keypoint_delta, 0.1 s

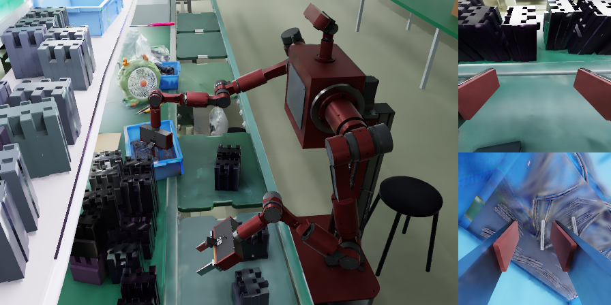R -344 1107 1581, -6 99 -9, -86 -1 52, 38. L -89 1027 889, -77 63 -7, -9 1 100, 91. Camera 1171, 0 56 83, 100 0 0

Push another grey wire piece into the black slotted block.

R494510500478500512522500485 L500501501501501501501501501
